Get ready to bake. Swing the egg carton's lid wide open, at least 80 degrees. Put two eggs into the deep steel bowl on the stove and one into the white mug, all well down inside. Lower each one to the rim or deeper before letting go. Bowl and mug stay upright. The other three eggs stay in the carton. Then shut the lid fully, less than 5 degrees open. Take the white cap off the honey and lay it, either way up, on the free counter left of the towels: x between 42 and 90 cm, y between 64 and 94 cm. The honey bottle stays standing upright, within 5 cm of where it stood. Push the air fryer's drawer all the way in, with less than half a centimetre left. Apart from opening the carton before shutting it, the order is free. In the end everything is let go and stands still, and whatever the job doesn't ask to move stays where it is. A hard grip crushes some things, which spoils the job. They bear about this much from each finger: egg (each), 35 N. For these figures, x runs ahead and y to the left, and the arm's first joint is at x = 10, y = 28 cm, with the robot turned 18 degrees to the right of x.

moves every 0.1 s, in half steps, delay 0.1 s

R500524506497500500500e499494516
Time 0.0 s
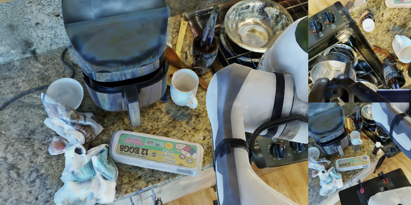C565 R564678338505598521403499524086e532606209

R501582511487500502500e500480554
R501656517476500506500e503468605
R501718514466500508500e509462650
R502736504465500509500e511466671
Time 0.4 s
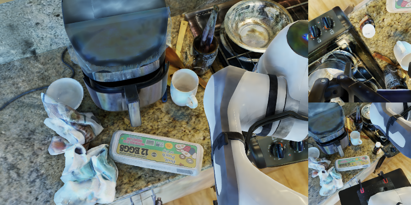C565 R563690338503599515403500524086e532604215

R504694498471500509500e511476649
R507618501483500507500e508488599
R506548505495498503500
R505504510
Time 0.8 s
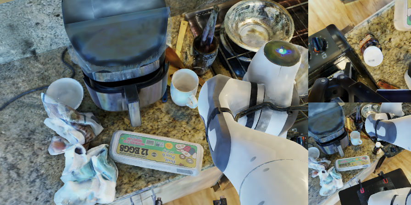C565 R563719337500600499403500525086e534600234

R502486510
R502484510
R502486507
R502488504
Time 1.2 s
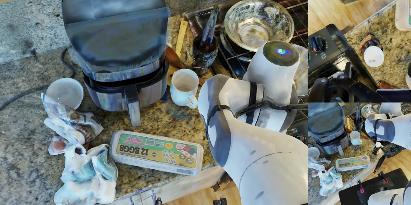C565 R563719338500600499403500525086e534600236

R501492501
hold
hold
hold
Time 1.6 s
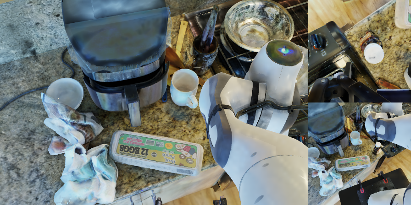C565 R564718339500600501403500524086e534600235

R497502497
R498502496
R498502496
R500502497
R500502497
R500502497
R500502497
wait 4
R500532503e506500524
R502592504e515500564
R503622505e519502587
R505606507e519502581
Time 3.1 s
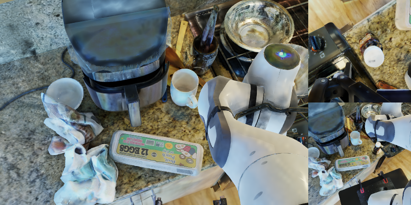C565 R563723338500600501403499524086e534600237

R506568508
R506530514
R505506515
R505498515
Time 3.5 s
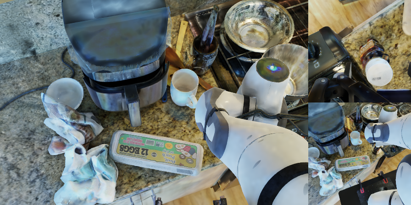C565 R563734337499600499403500524086e536601245

R505496515
R505498512
R503500508
R503502505
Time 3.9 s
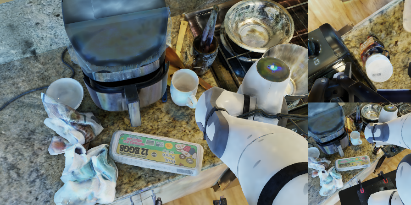C565 R564733338500600501403500524086e536601245

R501502501
hold
hold
hold
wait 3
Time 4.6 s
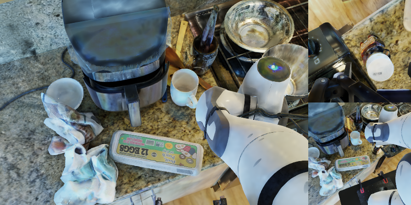C565 R564733339500600501403500524086e536601246

hold
hold
R499500501500500500460
R499504501500500500460
R499504501500500500460
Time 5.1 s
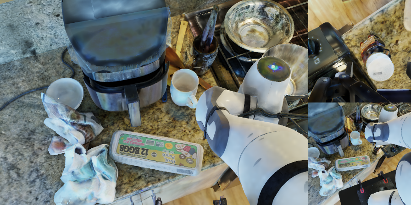C565 R564733339500600501403500524078e536601246

R500504500500500500460
R500502500500500500461
R499502499500500500471
R499500499500500500480
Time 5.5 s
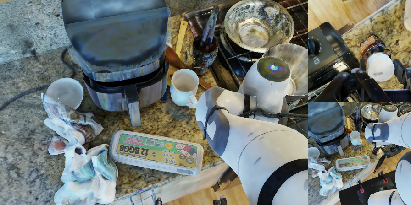C565 R564734339500600501403500524043e536601246

R499500499500500500485
R499500499500500500485
R499500499500500500485
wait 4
R499526499
R499530499
R499532499
R498530496
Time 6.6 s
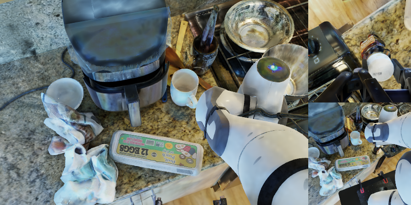C565 R564734339500600501403500524041e536601246

R498530496497462500490
R497528495497424500490
R498528496497396500490
R497528495497382500490
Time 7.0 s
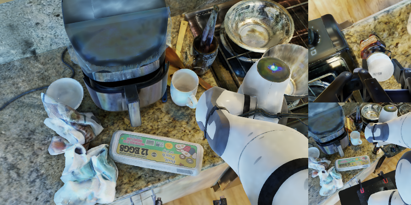C565 R564734339500600501400500503041e536601246

R497528495497376500490
R497528495497372500490
R497528495497372497490
R495528493497372497490
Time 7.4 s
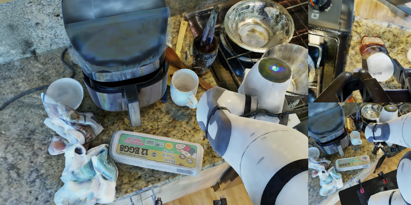C565 R565734339499600501418500443041e537601246

R495528493497370497490
R495528493497370497490
R494528492497370497490
R494526492497370497490
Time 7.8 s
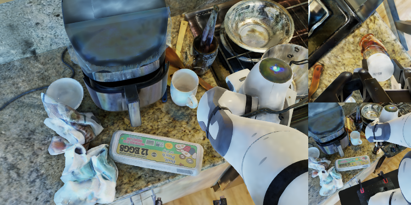C565 R565734340499600501470501405040e538601246

R495526488496408496490
R499528486496446496490
R502526483494474497490
R503526481494486497490
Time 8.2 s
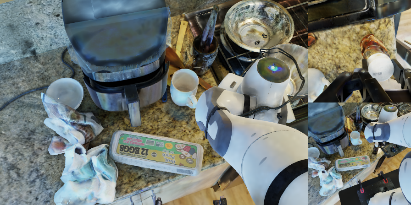C565 R564734341499600502514502401040e538601246

R500500500500500500490
R500500500500500500490
R500498500
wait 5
R500484500e499500489
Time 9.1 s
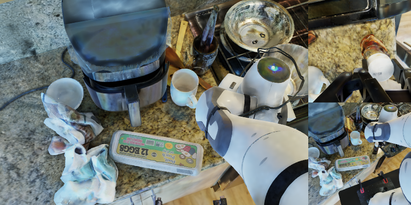C565 R564734341499600502516502401040e538601246

R500456500496500499490e497498473
R499440499494500497490e495498463
R499444499e495498466
R500458497
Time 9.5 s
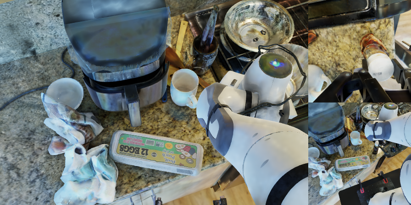C565 R564731341498600501517501401040e538601245

R500474494
R500486492
R500490492
R500490492
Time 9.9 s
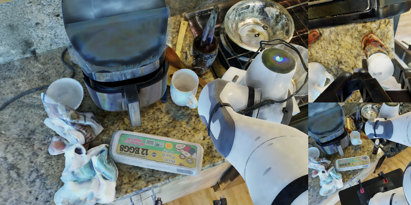C565 R564728342498600501517501401040e538601243

R500490494
R501490496
R503494497
R503496497
